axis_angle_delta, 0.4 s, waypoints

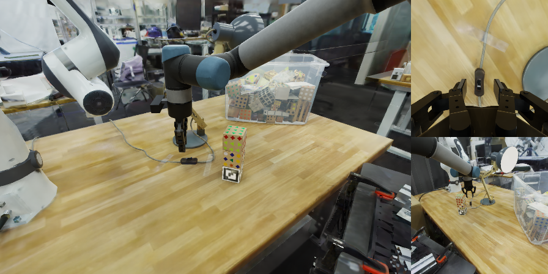R 766 61 82, 1 0 -100, 58 -82 0, 41. Camera 368 486 431, 51 -71 -49, -82 -57 -2

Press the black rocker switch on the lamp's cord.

position: -0.1 0.0 0.5; rotation: -0.12 -0.99 -0.01 0.1; gripper: 8.5
